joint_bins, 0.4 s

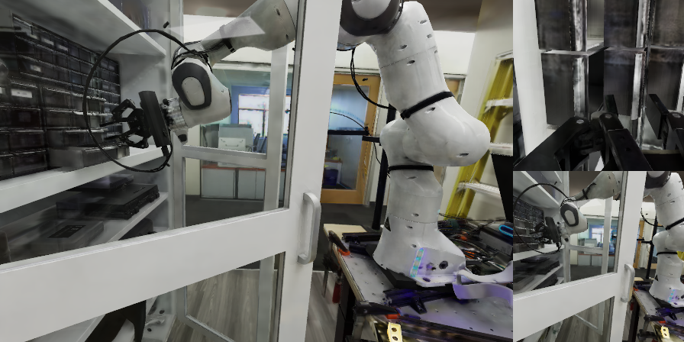R joints 7 24 -11 -98 146 161 -55, 815 -36 88, 95 12 -28, 28 2 96, 32. Camera 375 579 126, 4 -98 -20, -100 -6 5

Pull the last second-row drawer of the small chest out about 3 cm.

117 138 129 143 112 129 142 92
